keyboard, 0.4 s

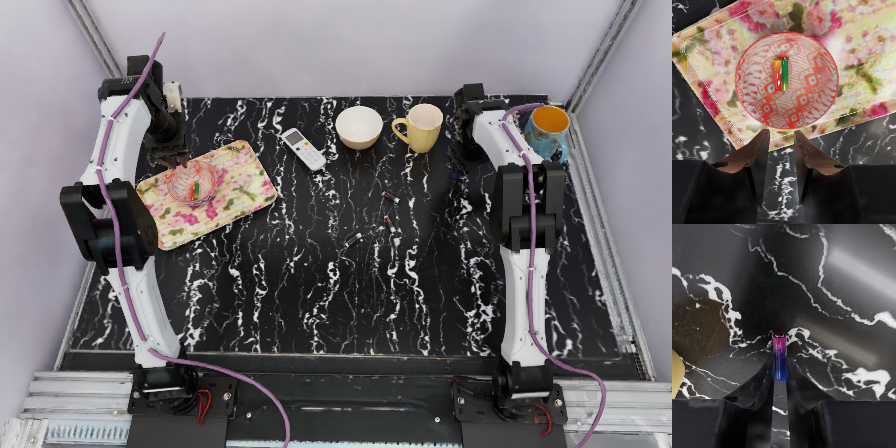R 260 924 672, 23 94 26, 42 14 -90, 9. L -371 804 628, -5 94 33, 100 2 9, 22. Camera 952, -3 87 50, 100 4 0

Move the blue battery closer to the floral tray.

R> a86 r8 s45 q7 x9
